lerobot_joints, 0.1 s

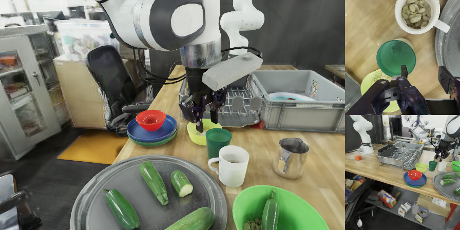R joints -12 29 7 -115 -8 151 -85, 640 -52 139, 14 -4 -99, -99 7 -14, 48. Camera 291 -353 408, 54 70 -46, 77 -63 -5
{"j1.pos": -11.7, "j2.pos": 28.5, "j3.pos": 7.3, "j4.pos": -115.1, "j5.pos": -7.7, "j6.pos": 151.4, "j7.pos": -85.5, "grip.pos": 55}

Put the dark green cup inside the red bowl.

{"j1.pos": -13.0, "j2.pos": 30.6, "j3.pos": 8.9, "j4.pos": -112.2, "j5.pos": -5.9, "j6.pos": 149.1, "j7.pos": -87.6, "grip.pos": 55}
